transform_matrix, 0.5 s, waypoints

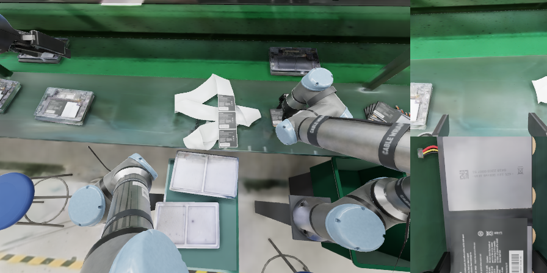R 438 -294 4, 7 1 -100, -100 -6 -7, 88. L 370 441 431, 48 0 -88, -2 -100 -1, 87. Camera 51 15 753, 33 6 -94, 7 -100 -4
right matrix: 0.063 -0.996 0.068 0.438 -0.998 -0.062 0.005 -0.294 -0.001 -0.068 -0.998 0.004; gripper: 0.088
left matrix: 0.877 -0.019 0.480 0.370 -0.022 -1.000 0.001 0.441 0.479 -0.011 -0.878 0.431; gripper: 0.087

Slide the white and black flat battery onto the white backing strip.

right matrix: 0.006 -0.998 0.068 0.446 -1.000 -0.006 0.002 -0.294 -0.002 -0.068 -0.998 0.005
